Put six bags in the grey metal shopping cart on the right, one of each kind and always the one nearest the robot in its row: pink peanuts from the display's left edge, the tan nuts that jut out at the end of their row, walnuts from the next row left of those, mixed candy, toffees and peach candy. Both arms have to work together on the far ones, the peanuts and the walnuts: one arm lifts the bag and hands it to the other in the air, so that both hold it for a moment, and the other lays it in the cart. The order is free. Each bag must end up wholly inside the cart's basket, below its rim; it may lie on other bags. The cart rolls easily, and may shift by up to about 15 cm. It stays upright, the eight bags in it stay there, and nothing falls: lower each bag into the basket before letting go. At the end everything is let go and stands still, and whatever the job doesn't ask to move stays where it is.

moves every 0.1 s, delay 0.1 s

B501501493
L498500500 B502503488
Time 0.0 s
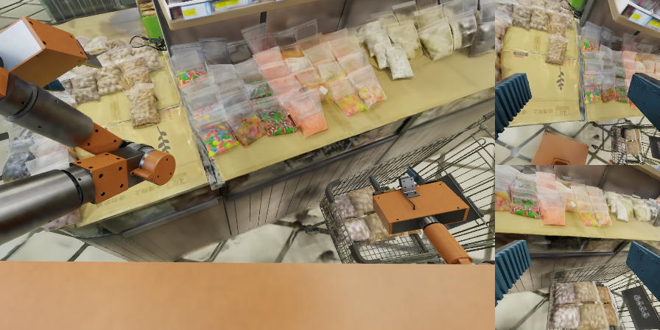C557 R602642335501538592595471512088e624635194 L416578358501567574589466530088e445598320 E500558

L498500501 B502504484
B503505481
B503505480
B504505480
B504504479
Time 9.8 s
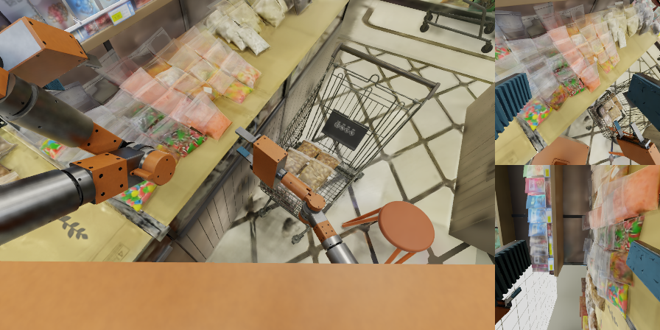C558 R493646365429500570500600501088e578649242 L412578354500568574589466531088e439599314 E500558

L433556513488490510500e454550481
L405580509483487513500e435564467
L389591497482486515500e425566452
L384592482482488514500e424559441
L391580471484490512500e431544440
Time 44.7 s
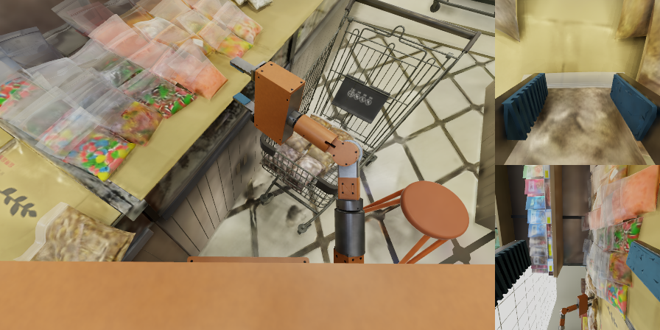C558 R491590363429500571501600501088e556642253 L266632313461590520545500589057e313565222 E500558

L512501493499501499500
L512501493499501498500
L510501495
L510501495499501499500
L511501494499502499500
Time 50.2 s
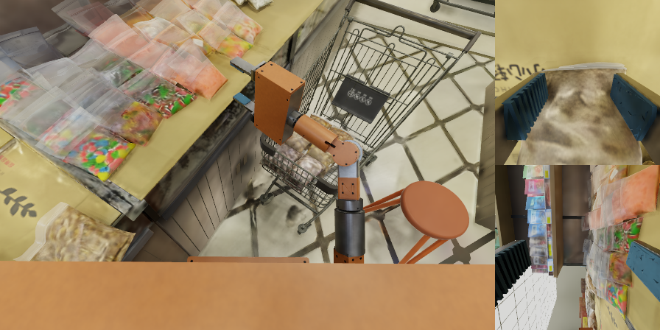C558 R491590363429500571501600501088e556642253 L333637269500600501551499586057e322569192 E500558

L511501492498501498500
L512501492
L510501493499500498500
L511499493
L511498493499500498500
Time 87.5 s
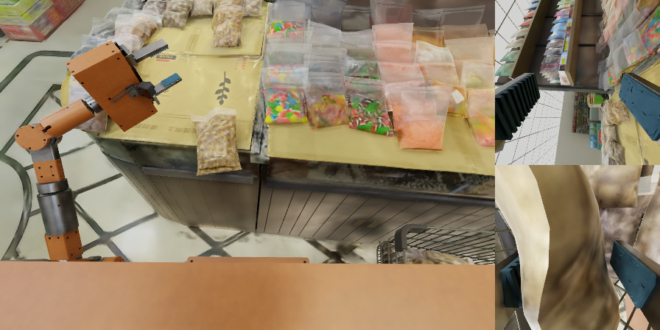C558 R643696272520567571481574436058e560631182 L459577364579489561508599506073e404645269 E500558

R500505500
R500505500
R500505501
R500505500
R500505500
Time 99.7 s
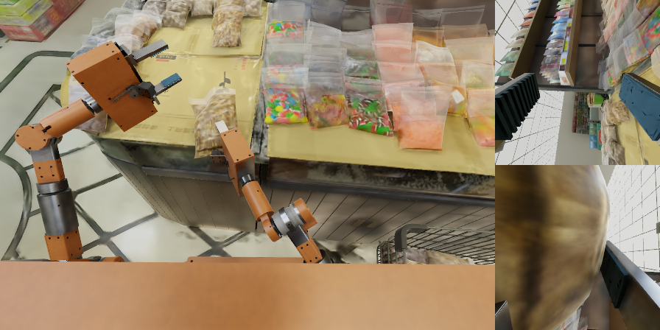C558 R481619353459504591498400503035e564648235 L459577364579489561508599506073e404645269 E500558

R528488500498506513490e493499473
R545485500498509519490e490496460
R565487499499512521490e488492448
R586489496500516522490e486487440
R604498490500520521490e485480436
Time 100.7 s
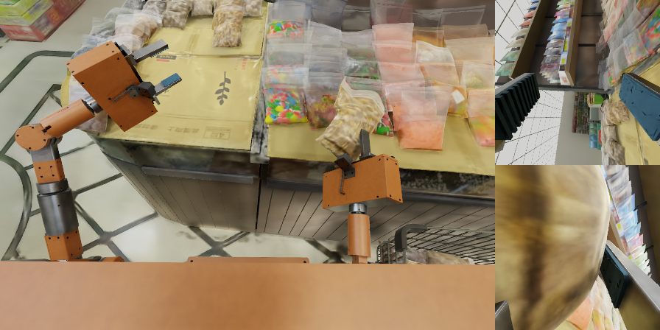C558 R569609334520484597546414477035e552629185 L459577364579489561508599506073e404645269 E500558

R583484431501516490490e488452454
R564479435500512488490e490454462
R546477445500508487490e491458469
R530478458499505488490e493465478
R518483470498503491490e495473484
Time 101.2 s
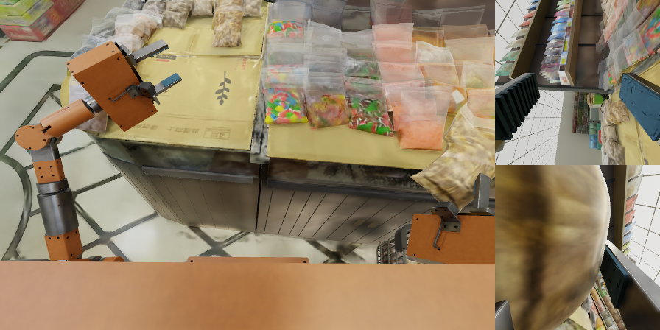C558 R606597301538474589522409464035e546607164 L459577364579489561508599506073e404645269 E500558

R509491483498502495490e497484491
R503498494e499494497
hold
hold
hold
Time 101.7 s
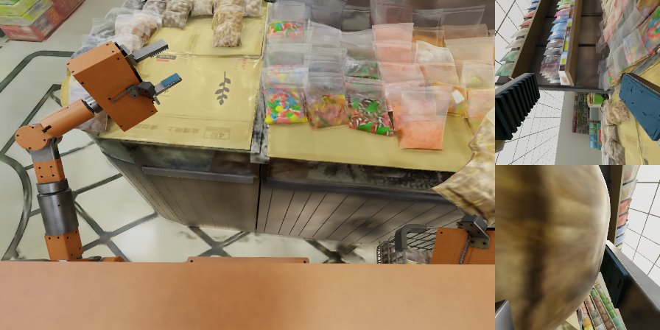C558 R609593295538473589515407465035e545601161 L459577364579489561508599506073e404645269 E500558

hold
R506503500500501500490e502504501
R521513499497505499490e504512505
R542526497494511498490e505520511
R563536493492517498490e506529518
R580544486489521499490e508535524
R593550477488525501490e510539530
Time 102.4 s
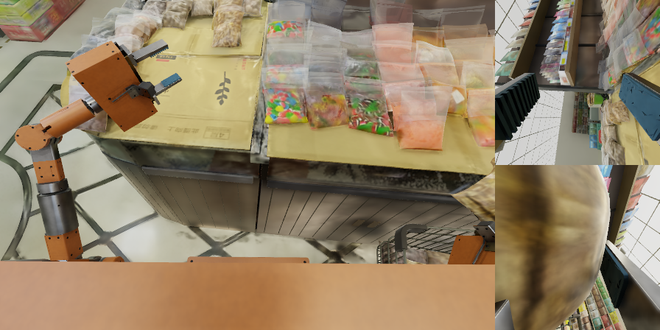C558 R631606292555482581507404474035e547610167 L459577364579489561508599506073e404645269 E500558

R602553465488528503490e512542537
R604557453488530507490e513544544
R598562442489531511490e513541549
R588570434490531516490e513540556
R570575431493529520490e515535557
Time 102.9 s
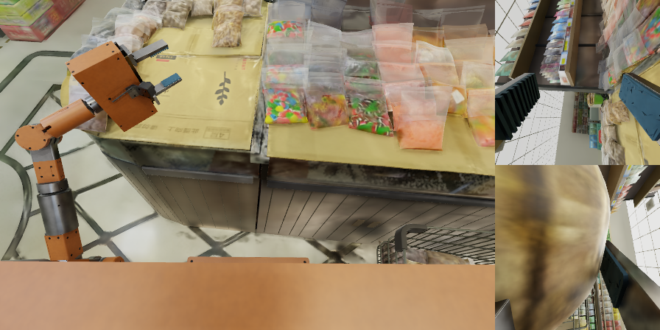C558 R684640266591510541514401494035e554631189 L459577364579489561508599506073e404645269 E500558

R548578437497526523490e515529558
R528580444500523525490e515524558
R510580459503519526490e514519555
R496576473506515526490e514514552
R487564487507511522490e511509544
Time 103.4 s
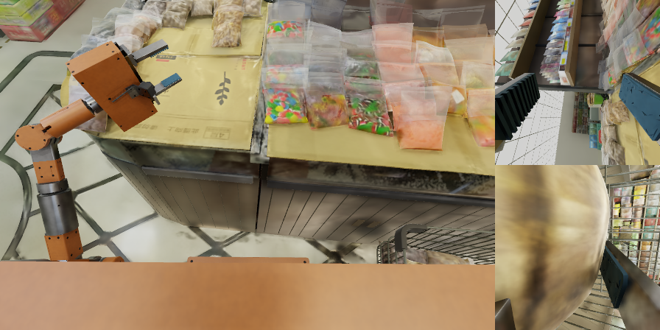C558 R701684236584555501554418483035e561645218 L459577364579489561508599506073e404645269 E500558

R483553497508508518490e509506537
R485537501507505513490e506503526
R491521503504503508490e504502515
R497507501501501503490e502501506
hold
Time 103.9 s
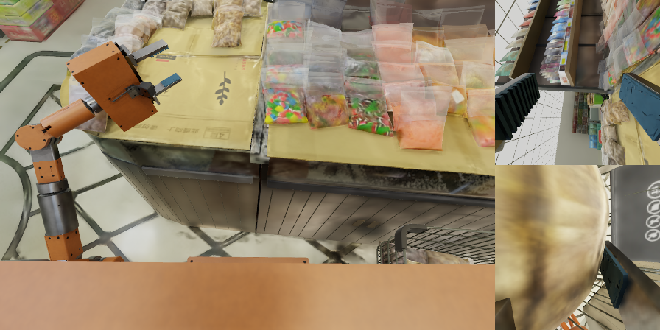C558 R694704235567574500570436468035e565647233 L459577364579489561508599506073e404645269 E500558

hold
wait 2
R500502500
R500504500
R500505500
R500505501
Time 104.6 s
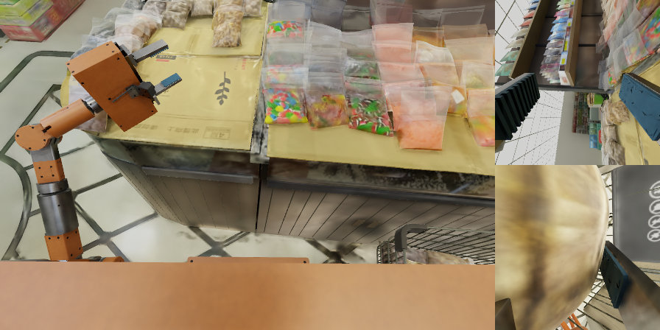C558 R694705235567574500570437468035e565647233 L459577364579489561508599506073e404645269 E500558

R500505500
R500505500
R500505500
R500505500
R500505500
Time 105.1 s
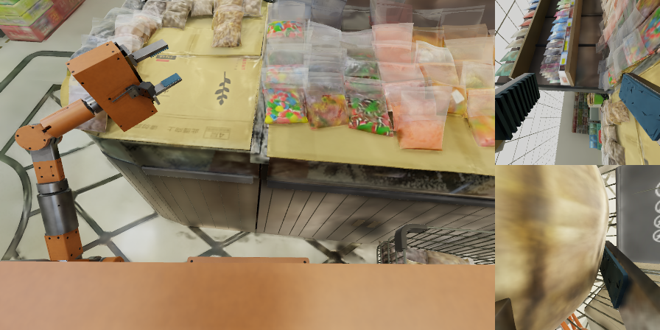C558 R694708235567574500570437468035e566647233 L459577364579489561508599506073e404645269 E500558

R500505500
R500505501
R500505500
R500505500
R500505500
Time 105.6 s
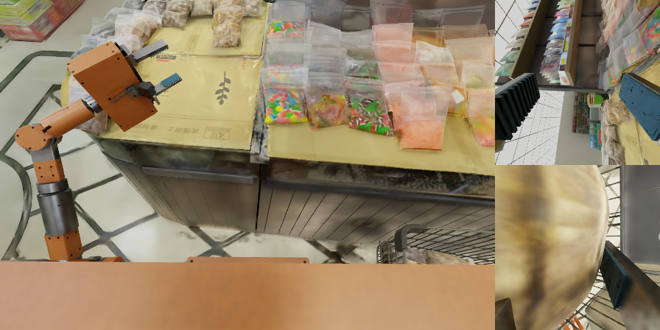C558 R694710235567574500570437468035e566647233 L459577364579489561508599506073e404645269 E500558

R500505500
R500505500
R500504500
R500504500
R500504500
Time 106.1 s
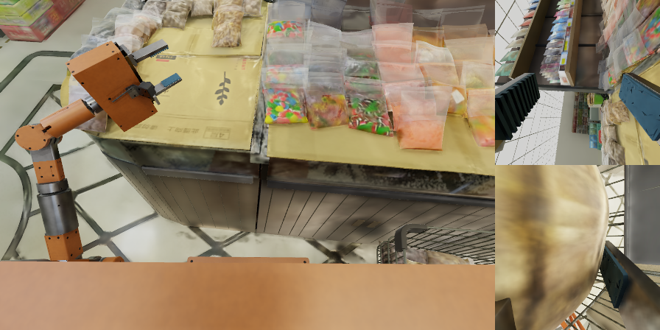C558 R694713235567574500570437468035e566647233 L459577364579489561508599506073e404645269 E500558

R499505501
R500505500
R500505500
R500505500
R500500500
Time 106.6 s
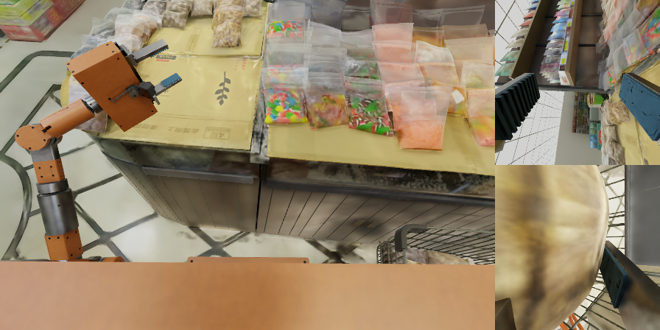C558 R695714235568574500569436467035e567647233 L459577364579489561508599506073e404645269 E500558

R500500500
R500502500
hold
hold
R499501500500500500540
R499501500500500500540
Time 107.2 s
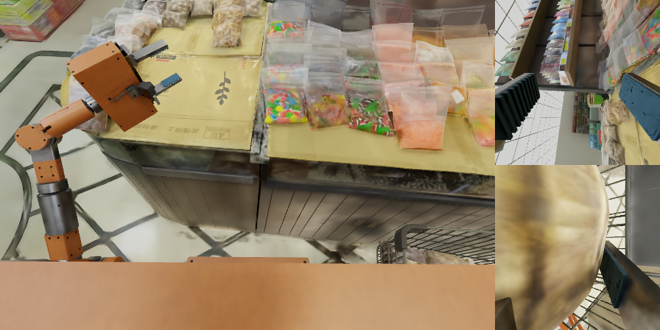C558 R695714235568574500570436468037e567648233 L459577364579489561508599506073e404645269 E500558

R500501500500500500534
R500501500500500500522
R500500500500500500510
hold
hold
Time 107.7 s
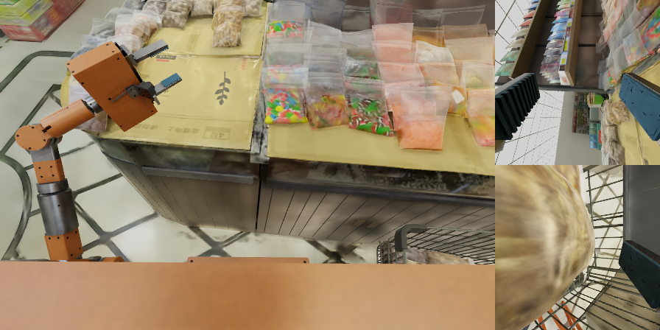C558 R696713235568573500569436468074e567647233 L459577364579489561508599506073e404645269 E500558

hold
R490484500
R481467500
R477464500
R477464500
R488466500500500499466
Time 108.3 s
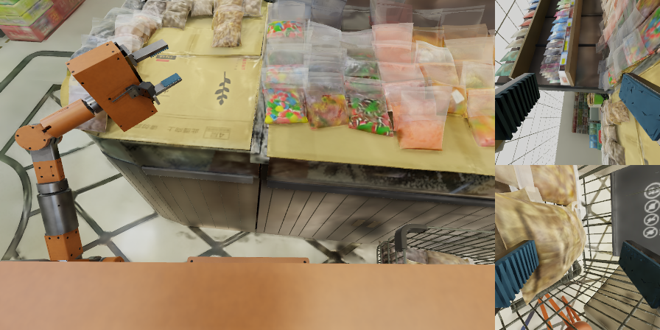C558 R688700235568574500570436468074e560646233 L459577364579489561508599506073e404645269 E500558

R496469500500500500466
R499469500500500500476
R500469500500500499488
R500483499500500499495
R500496500
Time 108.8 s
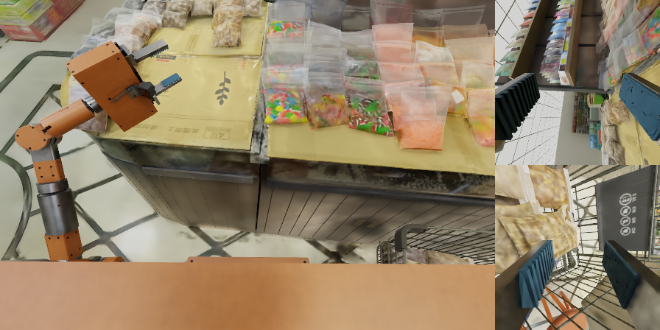C558 R685685235568574500570436468043e557645233 L459577364579489561508599506073e404645269 E500558

hold
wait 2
R504499500e503501499
R514491502503501497500e511504494
R528481504507502494500e521507488
R540471506510502493500e533509481
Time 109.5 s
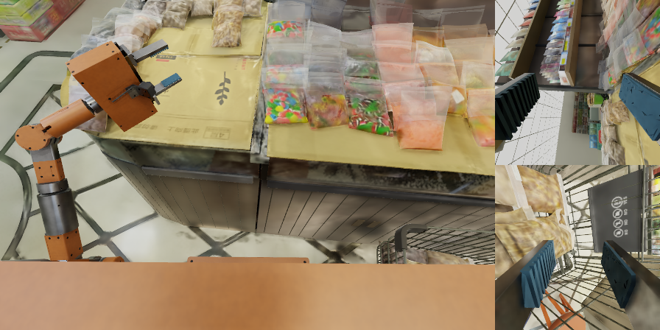C558 R689681236570572502567435464041e561646231 L459577364579489561508599506073e404645269 E500558

R551459510513501490500e544509474
R556450514514500489500e550506469
R557442520516499490500e559502464
R557433528518496490500e567496459
R550429535518493492500e571488457
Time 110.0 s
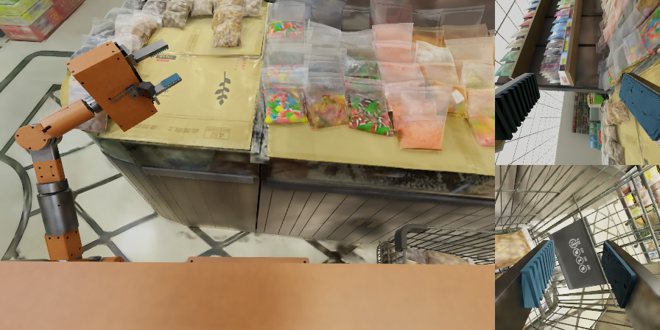C558 R716656245581555520556438445041e587648216 L459577364579489561508599506073e404645269 E500558

R542427544517490494500e575479457
R533426552516488497500e579470460
R520431559514486501500e580460462
R509437564512486504500e578451469
R496448567509485507500e574445476
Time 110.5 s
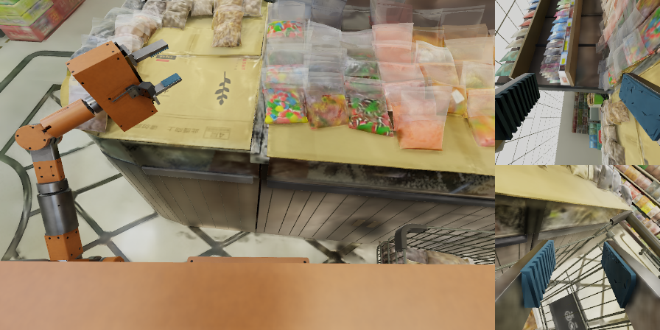C558 R733619272575540552566456439041e626633195 L459577364579490561508599506073e404645269 E500558

R484459567506484510500e568440484
R475473564502485513500e563436491
R470482558499488514500e556437501
R466491552497490515500e548439508
R465500544495491514500e540443512
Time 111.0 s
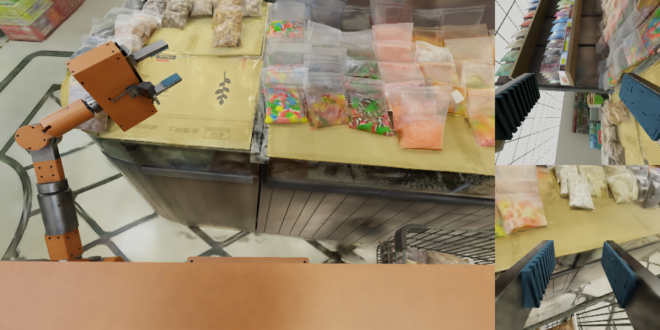C558 R720602308545552572588483456041e661600189 L459577364579490561508599506073e404645269 E500558

R467504536494493512500e533450515
R469509528494495512500e526457517
R475509520494497510500e519467516
R482507514495498506500e513476514
R490505508497499503500e507487507
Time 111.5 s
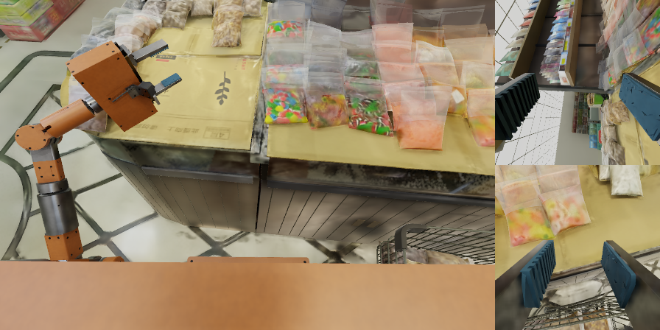C558 R706606322528566570593498464041e674579195 L459577364579490561508599506073e404645269 E500558

R496502503e503495503
hold
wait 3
R500499502e501499501
R502494506499500499500e505491506
R504487513499499497500e509481513
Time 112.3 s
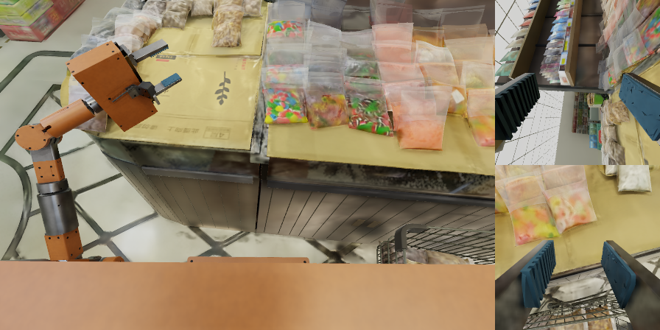C558 R705606324527568568594498465041e677573200 L459577364579490561508599506073e404645269 E500558

R503480522498499495500e512473521
R500476530497499494500e515465531
R495472539497497493500e515459539
R487473548497496493500e512457549
R476473558497495493500e509456560
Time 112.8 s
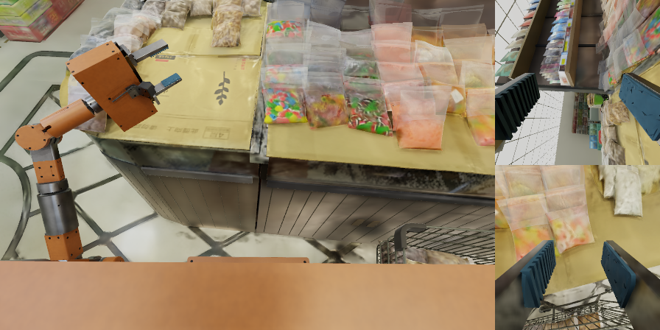C558 R705594339531568566594488468041e683558214 L459577364579490561508599506073e404645269 E500558

R464478565496494494500e503458568
R449487572496492495500e496462578
R436494574497491496500e488469581
R420503576497490497500e480477587
R406514572497489499500e471486588
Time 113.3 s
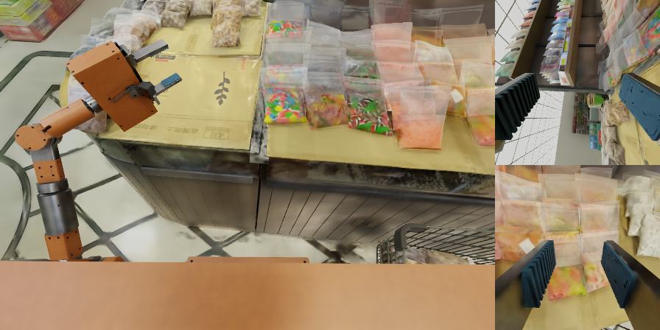C558 R681585376530569566595478480041e681539252 L459577364579490561508599506073e404645269 E500558

R394524565497489501500e463496586
R389534554496490503500e457506581
R381542543495489505500e451514576
R380545531495490506500e448520567
R383547519494491507500e446525558
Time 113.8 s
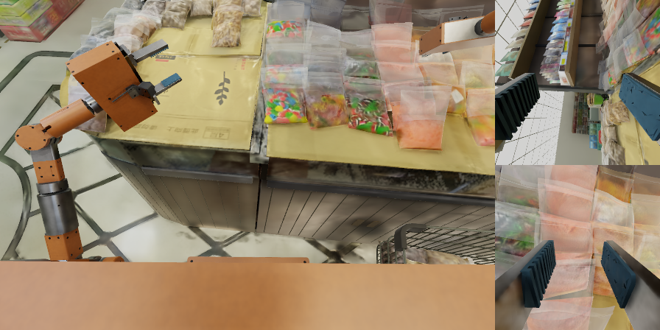C558 R624600406514574566598482499041e661539294 L459577364579490561508599506073e404645269 E500558

R389545508494491507500e448527548
R399540500495492507500e451527538
R412535494495494507500e457524529
R429528491495495506500e464521521
R449520492497496504500e474516514
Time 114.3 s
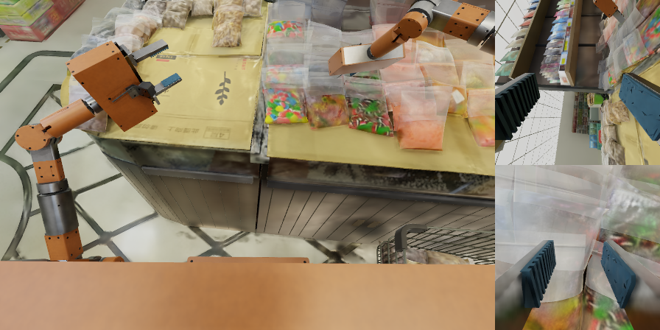C558 R568622408494581558599497515041e636551317 L459577364578490561508599506073e404645269 E500558

R471512495498498502500e484509508
R489505497e494503503
R497501499
hold
hold
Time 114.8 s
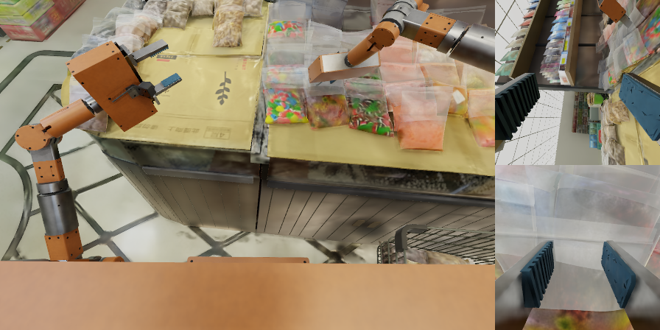C558 R561625407492582557599499516041e630555320 L459577364579490561508599506073e404645269 E500558

hold
R500502500
R500504500
R500505500
R500505500
R500504500
R500505500
R500505500
